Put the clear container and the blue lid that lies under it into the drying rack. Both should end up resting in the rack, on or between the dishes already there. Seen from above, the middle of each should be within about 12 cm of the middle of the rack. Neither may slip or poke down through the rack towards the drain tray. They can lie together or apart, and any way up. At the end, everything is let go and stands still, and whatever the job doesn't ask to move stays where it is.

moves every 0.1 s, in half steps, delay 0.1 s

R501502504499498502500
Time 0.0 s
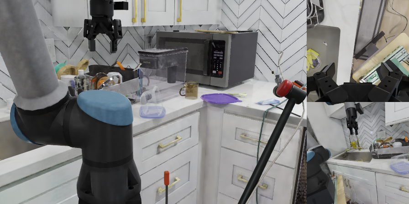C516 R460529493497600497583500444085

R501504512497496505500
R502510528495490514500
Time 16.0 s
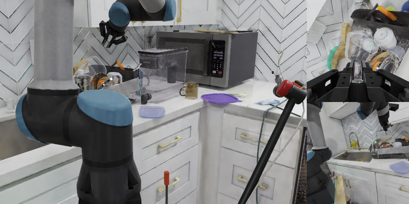C516 R452528571452570553583555502013

R498504500
R498504500
R498504500
R498504500
R498504500
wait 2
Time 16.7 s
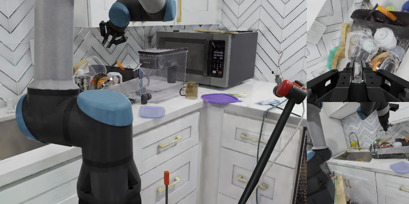C516 R452528571452570553583556502013

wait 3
R515516503497500497500
R557558513490502484500
R617620524478504468500
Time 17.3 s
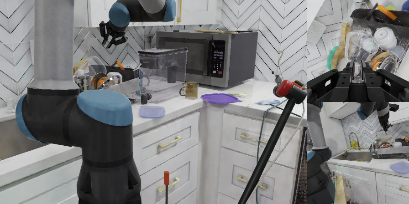C516 R452530571452571552583555501013

R685688529465502449500
R666664523469502456500
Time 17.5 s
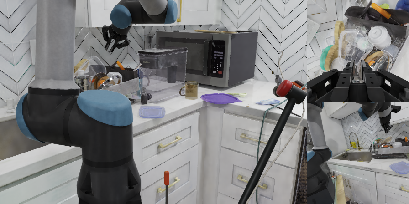C516 R459538573458577549587549498013

R707702509457496446500
R660650500466496459500
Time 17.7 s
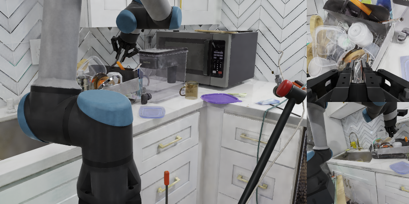C516 R470550575467584543592539495013

R697684481456492451500
R652638481465492463500
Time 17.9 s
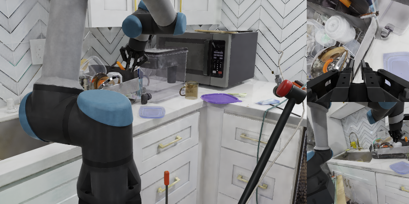C516 R481560574475590535595530493013

R684666461455486457500
R699676445447482457500
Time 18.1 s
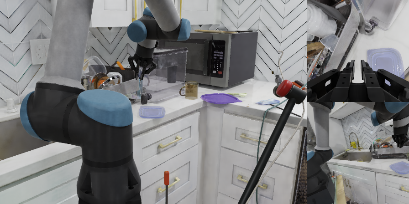C516 R491570573482595527598521493013

R661640452457484465500
R656632445455484467500
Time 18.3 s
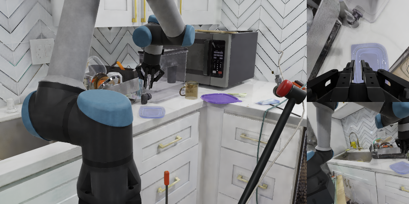C516 R502580570490598516599511494013

R623600453464486476500
R588568465476490483500
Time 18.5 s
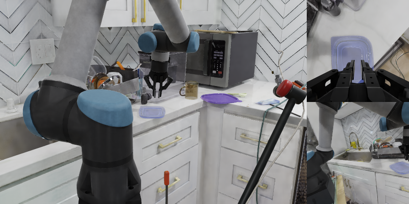C516 R510588567495600507600505497013

R559542478483494490500
R534520488492496494500
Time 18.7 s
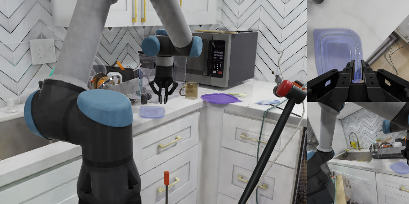C516 R515592564498600502600502499013

R521508495
R514502499
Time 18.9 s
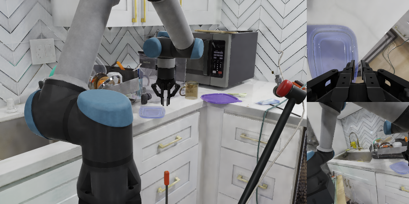C516 R516593564499600500600501500013

R510500500
R508498500
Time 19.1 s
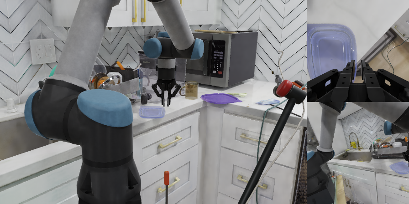C516 R517593564500600500600500500013

R506498501
R504498501
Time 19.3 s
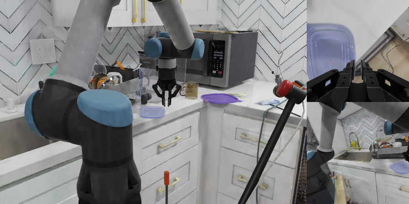C516 R517593563500600500600500500013

hold
hold
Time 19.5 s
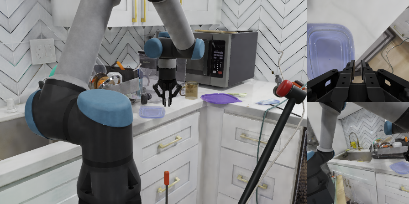C516 R518593564500600500600500500013

hold
hold
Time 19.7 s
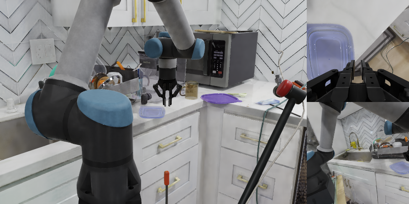C516 R518593564500600500600500500013

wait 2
R494510499500502500500
R491522498500506500500
R491526498500506500500
R491534498
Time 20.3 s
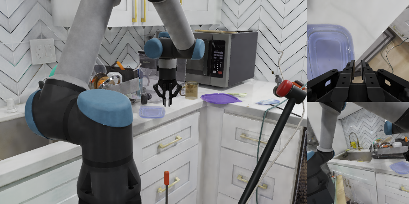C516 R518594564500600501600500499013

R493538497
R493536497
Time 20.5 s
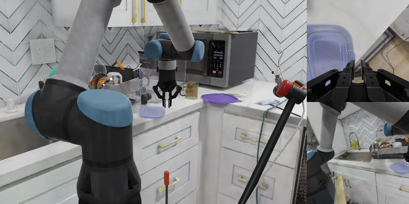C516 R517596564501600501600499497013

R493534497
R493528496
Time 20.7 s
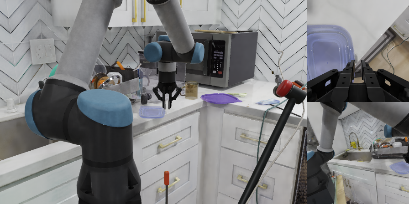C516 R517597564501600501600499497013

R493522496
R495516495
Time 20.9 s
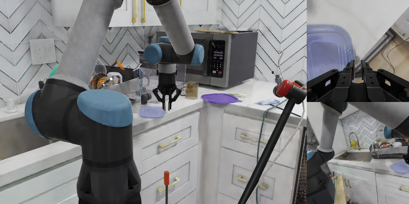C516 R517599564501600501600499497013

R495512495
R495508495498500500487
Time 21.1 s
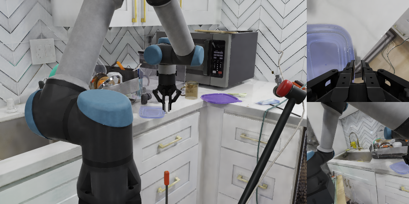C516 R517599564501600501600499497013

R495508495498500500487
R495508495498500500487
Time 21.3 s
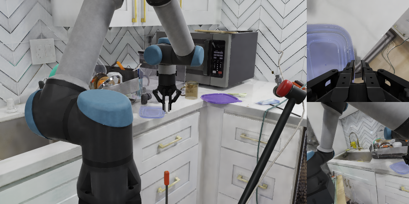C516 R517599564501600501600499497013

R495508495
R495506497
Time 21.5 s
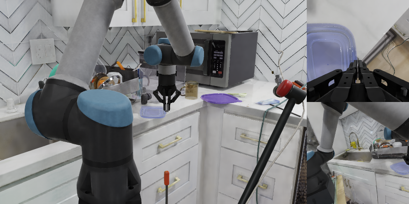C516 R517600564501600501600499497002

R495506497
R495506497
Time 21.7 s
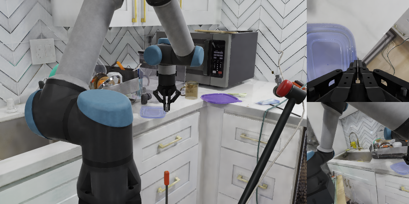C516 R517600564501600501600499497002

R495506497
R495506497
R495506497
R495506497
R495482497
R495458497
R488416493497512503498
R482376492495526505498
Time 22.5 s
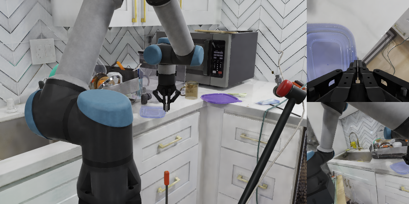C516 R517598563500600500600500497002

R471344492495538505498
R464326494494548508498
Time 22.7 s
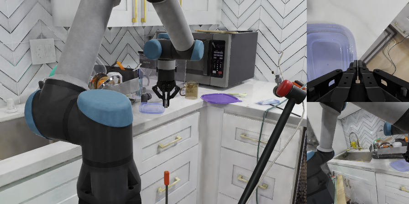C516 R516590563499600498600501491002

R470358495495538505498
R459358499495542505498
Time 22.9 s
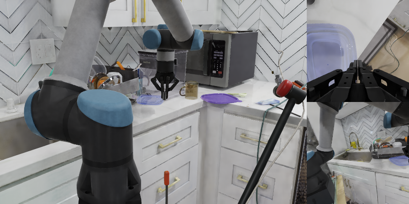C516 R513581562497600497598502481002

R449356504495542505498
R433348512495548505498
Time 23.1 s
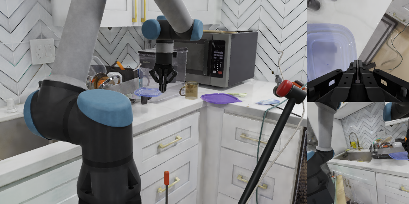C516 R511574562496600496596503473002

R418338517495552505498
R432372516497540505498
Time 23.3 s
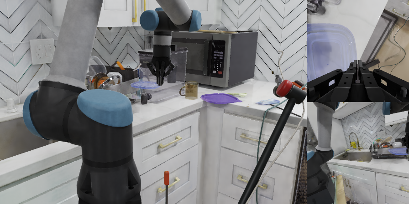C516 R507565563494600495593503463002

R424370518495542505498
R418366519495544505498
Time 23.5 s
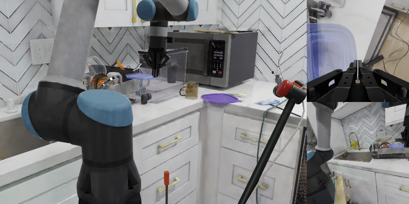C516 R503557564493600494589504455002

R434392515497534505498
R451418511499526502498
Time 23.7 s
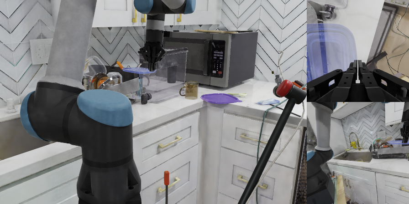C516 R498551565491599494585504447002

R471448507500514502498
R484468504500508500498
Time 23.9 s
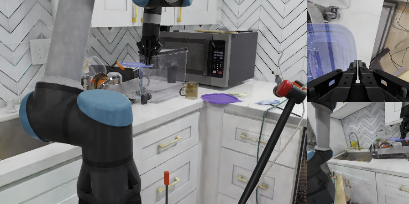C516 R496547565490599494582504443002

R492478502
R496484501
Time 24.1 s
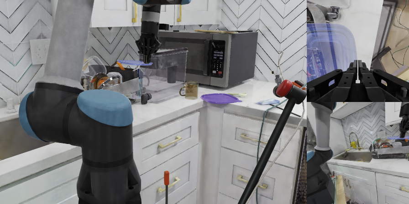C516 R495546565490599493581504442002

R498488500
R498492500
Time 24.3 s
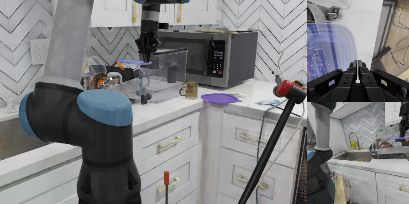C516 R495545566490599494581504441002

R500496500
hold
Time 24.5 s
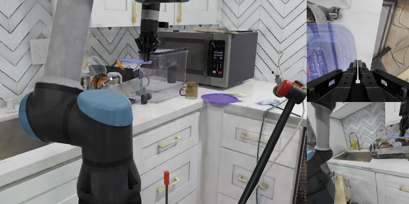C516 R494544566490599494581504441002

hold
hold
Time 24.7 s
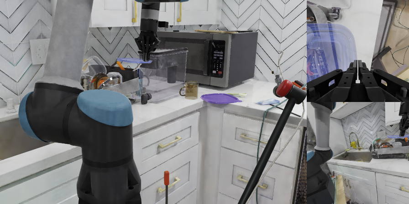C516 R494544566490599494581505442002

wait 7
R462516513
R374542542
R284570561
R299564555
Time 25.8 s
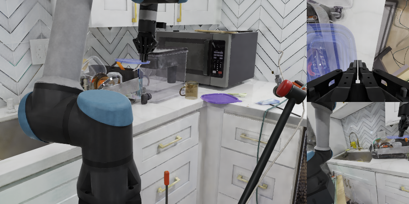C516 R487546568490599494581504442002

R301562546
R361542530
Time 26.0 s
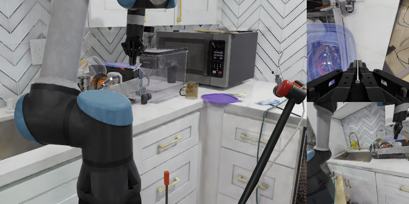C516 R473551572490599494581504442002

R410528519
R447516512
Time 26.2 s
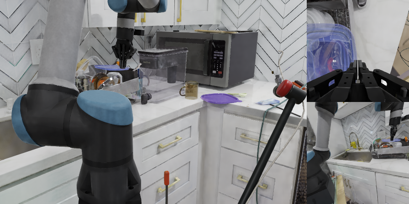C516 R465553573490599494581504442002

R473508508
R485502506
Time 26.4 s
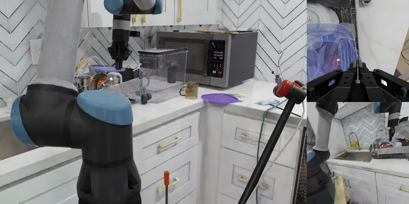C516 R463554574490599494581504442002

R491500504
R495500503
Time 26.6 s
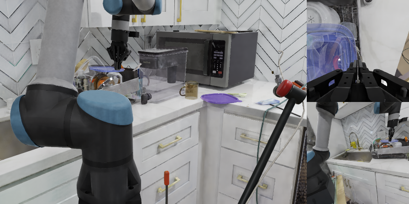C516 R462554574490599494581504442002

hold
hold
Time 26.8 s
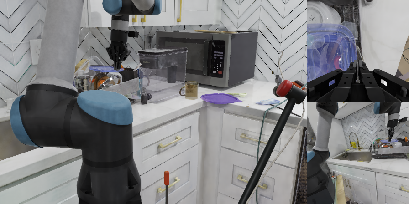C516 R462554574490599494581504442002

hold
hold
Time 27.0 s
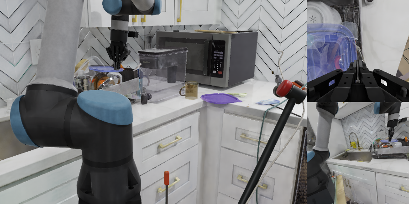C516 R462554574490599494581505442002

hold
R500508500500500502498
R500516500501500504498
R500520500
R500524500
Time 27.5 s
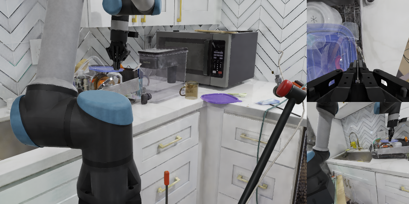C516 R461555574489599495581506442002

R502520500499500502514
R501514498498500500507
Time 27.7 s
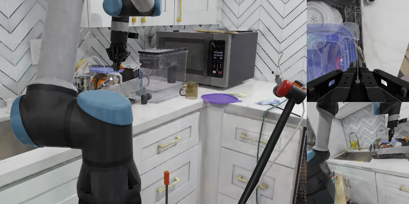C516 R461556575489599495581506442002

R501510498498500500507
R503508497498500500507
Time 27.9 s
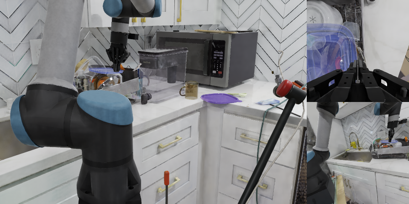C516 R461557575489599495581506442012

R503506497
R503504497
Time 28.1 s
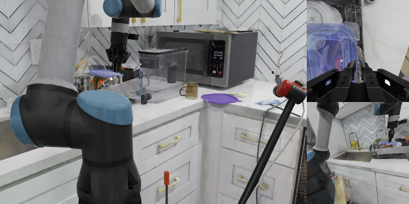C516 R461557575489599494581506442009

R503504497
R501502498
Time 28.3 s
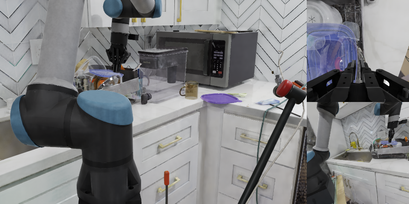C516 R461557574488599494581506442009

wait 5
R502478501
R505456503
R521420493500500500535
R535390484502500500535
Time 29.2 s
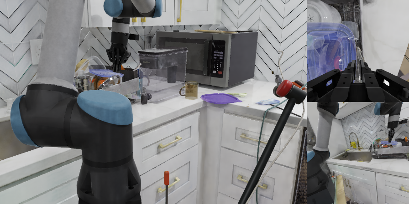C516 R462555574488599493581505442009

R549364474502500500540
R560348466502500500540
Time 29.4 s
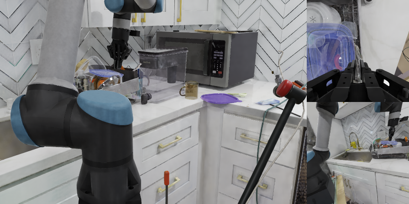C516 R464549573488599493581505442022

R549376472502500500540
R536410479504500499540
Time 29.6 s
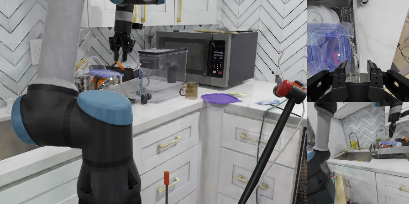C516 R468541571488599493581506441049

R522442489504500499536
R511466495504500499536
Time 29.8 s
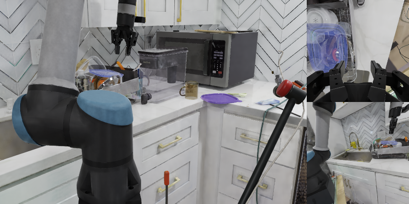C516 R469537570488599493581506441060

R506476499502500500525
R502482500501500498512
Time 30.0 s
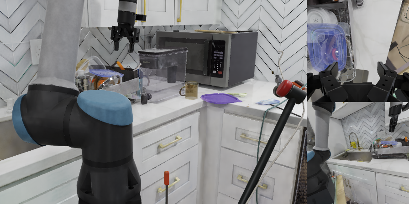C516 R470536569488599493581506442083

R502486501
R500490502
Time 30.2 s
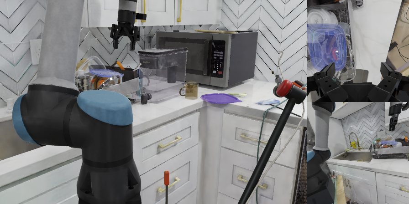C516 R470534569488599493581506442085

R500496500
hold
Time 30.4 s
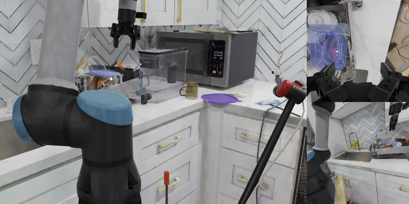C516 R471533569489599494581506442085

hold
R496504501
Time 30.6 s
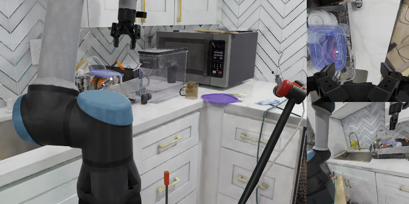C516 R471533569489599494581505441085

R496504501
R498504500
R498504500
